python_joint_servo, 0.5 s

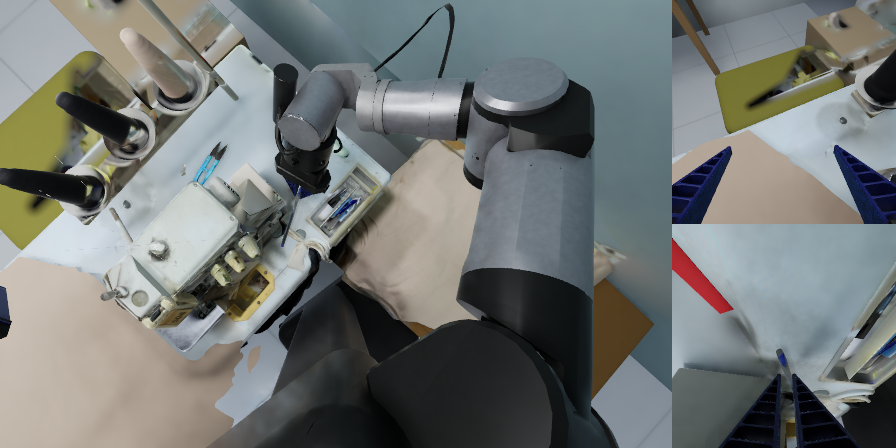R joints -44 -61 60 -90 -90 61 6, 295 -204 28, -12 30 -95, -92 -39 -1, 14. L joints -3 29 24 -126 46 74 103, 437 331 230, 78 -19 -60, -26 -97 -3, 103. Camera 169 -201 727, 2 -4 -100, -60 -80 2
right.servo_j([-0.767, -1.063, 1.042, -1.570, -1.571, 1.062, 0.096])
right.gripper.move(0.014)
left.servo_j([-0.051, 0.514, 0.420, -2.191, 0.808, 1.298, 1.791])
left.gripper.move(0.103)

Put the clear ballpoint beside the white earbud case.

right.servo_j([-0.776, -1.038, 1.039, -1.520, -1.604, 1.090, 0.017])
right.gripper.move(0.024)
